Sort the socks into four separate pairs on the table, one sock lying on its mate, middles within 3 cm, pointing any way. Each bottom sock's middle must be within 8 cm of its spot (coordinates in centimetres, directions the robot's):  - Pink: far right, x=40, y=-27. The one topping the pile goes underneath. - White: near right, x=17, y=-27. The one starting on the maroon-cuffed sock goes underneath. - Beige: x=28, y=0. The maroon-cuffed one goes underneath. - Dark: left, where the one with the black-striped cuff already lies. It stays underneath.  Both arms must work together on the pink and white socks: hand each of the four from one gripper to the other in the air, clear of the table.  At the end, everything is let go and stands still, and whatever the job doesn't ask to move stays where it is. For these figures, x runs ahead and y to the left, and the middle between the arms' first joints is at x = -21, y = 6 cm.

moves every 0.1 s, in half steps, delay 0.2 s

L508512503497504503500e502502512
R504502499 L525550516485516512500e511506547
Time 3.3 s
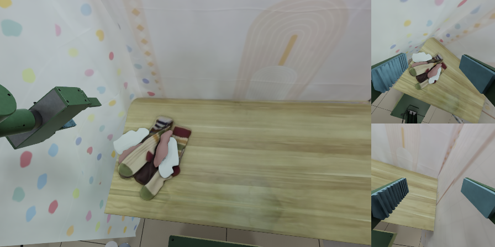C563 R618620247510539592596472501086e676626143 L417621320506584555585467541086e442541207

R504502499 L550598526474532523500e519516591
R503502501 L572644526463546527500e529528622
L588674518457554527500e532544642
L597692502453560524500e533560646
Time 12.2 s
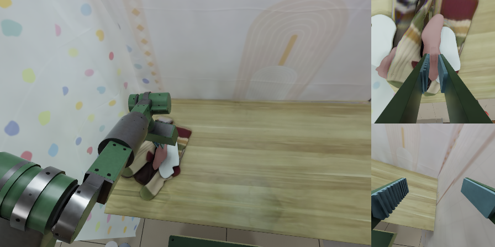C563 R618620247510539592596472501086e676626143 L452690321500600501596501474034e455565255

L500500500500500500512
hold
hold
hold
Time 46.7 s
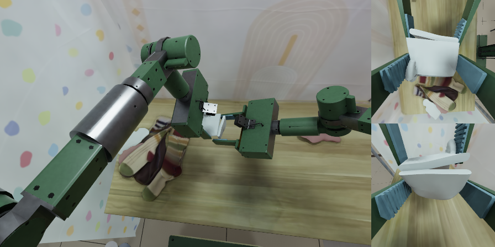C563 R503654317417549525529501596075e604562251 L497649318534594494482501402070e447554248

R500500500500500500495
R500500500500500500495
R500500500500500500493
R500500500500500500493
R500500500500500500493
R500500500500500500493
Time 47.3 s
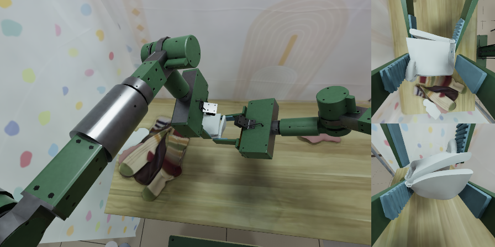C563 R503654317416549525529501596067e604562251 L497648318534594495482501402070e447554248

R500500500500500500493
R500500500500500500493
R500500500500500500493
R500500500500500500493
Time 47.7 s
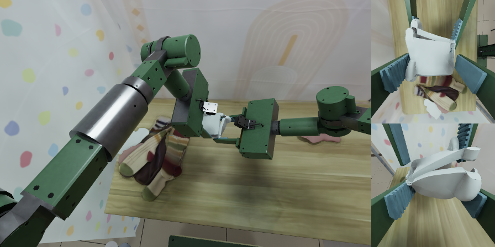C563 R503654317417549525529500596062e604562251 L497648318534594495481501402070e447554248

R500500500500500500506
hold
hold
hold
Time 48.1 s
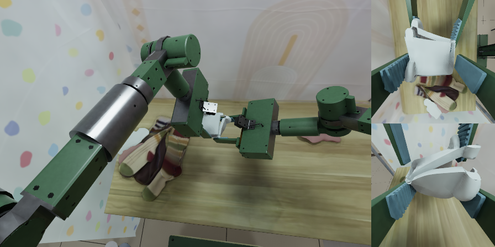C563 R503654317417549525528500596061e604562251 L497648318534594495481501402070e447554248

hold
hold
L500500500500500500516
L500500500500500500516
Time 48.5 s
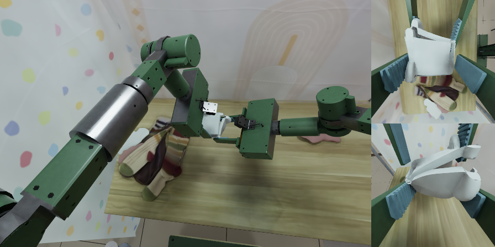C563 R503654317417549525528500596061e604562251 L497648318534594495481501402070e447554248

L500500500500502500506
hold
hold
hold
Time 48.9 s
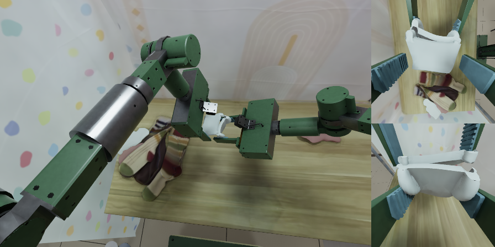C563 R503654317417549525529501596060e604562251 L497648318534594495481501402086e447554248

L500488500
L500476500
L500472500
L500472500
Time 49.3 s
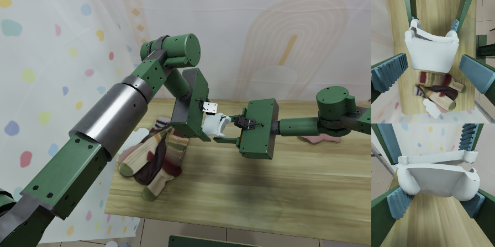C563 R503654317417549525529500596060e604562251 L497646318534594494481501402086e446553248

L500472500
L500470500
L500482500
L500496500
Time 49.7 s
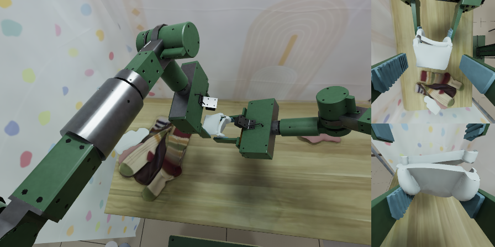C563 R503654317417549525529500596060e604562251 L497640318534594494481501402086e446553247

hold
hold
R500504494499498498500e497498499
R502516476499494492500e487490494
R505534451497488482500e474482486
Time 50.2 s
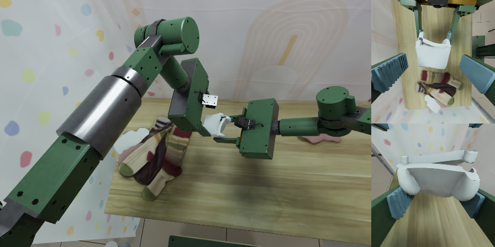C563 R503654317417550525529501596060e603561250 L497639318534594494481501402086e445552247

R513550431496480474500e461474481
R525560420497476465500e450468474
R544568413496476456500e442464466
R563570412495476453500e437462462
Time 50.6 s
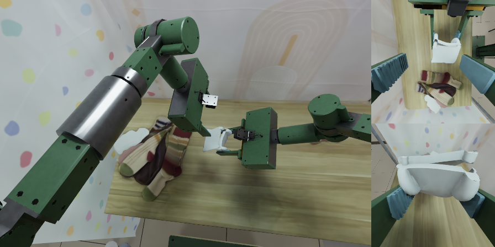C563 R506664304425565514517498599060e596557246 L497639318534594494481501402086e445552247

R584568417495478448500e433464457
R601560428499480445500e431466453
R610546441499484445500e433472453
R613532455499488447500e438476455
